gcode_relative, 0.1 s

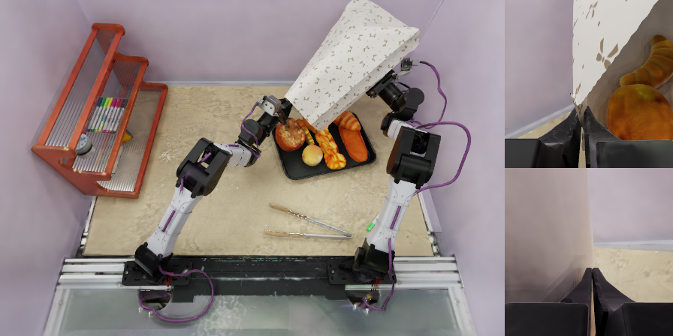R 594 -333 214, 76 62 20, 51 -38 -77, 0. L 532 -115 178, 66 -63 41, -70 -71 3, 4. Camera -155 24 977, 47 -1 -88, -1 -100 0

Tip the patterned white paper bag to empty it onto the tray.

T1 G91 G1 X0.4 Y0.6 Z1.4 A-0.1 B-0.2 C0.1 S0.0
T2 G91 G1 X0.2 Y0.1 Z1.2 A-0.2 B-0.1 C-0.1 S0.0
